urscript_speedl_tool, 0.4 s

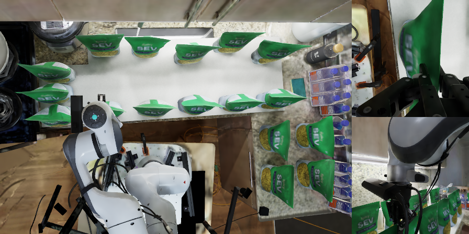R -92 1242 57, -1 99 11, 1 -11 99, 15. Camera 1520, 17 99 2, 99 -17 0

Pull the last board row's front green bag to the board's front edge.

speedl(in_tool([-0.001, 0.001, -0.001, 0.00, 0.00, 0.00]), a=5)
rq_move(255)
